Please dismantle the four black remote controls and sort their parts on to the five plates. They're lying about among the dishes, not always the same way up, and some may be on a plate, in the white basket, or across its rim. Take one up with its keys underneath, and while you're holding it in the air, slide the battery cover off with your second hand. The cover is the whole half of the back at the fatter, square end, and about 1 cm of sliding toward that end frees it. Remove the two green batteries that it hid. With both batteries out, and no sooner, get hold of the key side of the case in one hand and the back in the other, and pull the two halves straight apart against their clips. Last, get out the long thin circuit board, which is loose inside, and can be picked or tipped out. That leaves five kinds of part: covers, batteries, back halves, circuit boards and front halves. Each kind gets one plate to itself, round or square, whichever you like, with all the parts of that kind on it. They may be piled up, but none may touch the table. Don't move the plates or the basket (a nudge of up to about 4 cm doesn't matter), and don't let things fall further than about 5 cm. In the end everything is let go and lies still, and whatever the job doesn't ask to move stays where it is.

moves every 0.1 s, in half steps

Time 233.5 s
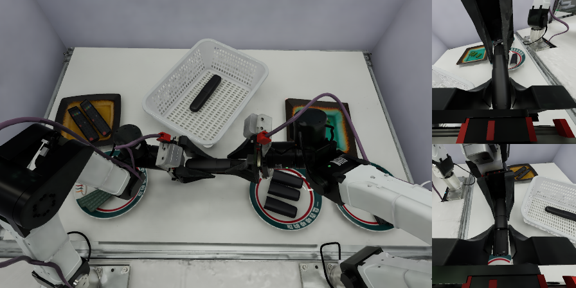C562 R510641310405527512513501599032 L502650311599500487488518402035

R479396514535488523490 L482560501462490516490
R479398514535490523490 L482562501461490517490
R479398514535488523490 L482562501461490517490
R479398514535488523490 L482562501461490517490
R480398515535490523490 L482562501461490517490
R479398514535488523490 L482562501461490517490
R480422515531490522490 L482562501461490517490
R484444518527490521490 L482562501461490517490
R483466515522490520490 L482562501461490517490
R483486512520490520490 L482562501461490517490
R484504510515490520490 L481562498462492516490
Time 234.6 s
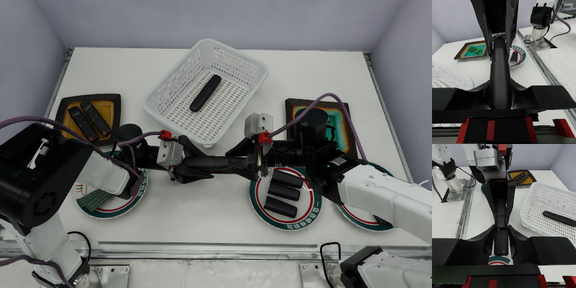C562 R508638310403521510510495599032 L501655312600504491491508401035

R491528508506494512490 L487544494473496512490
R502564504490498503490 L501510493491500505490
R505562504487502497490 L505490497
R506556502487504497490 L507482498507504498490
R506552502487504494490 L507476501512504494490
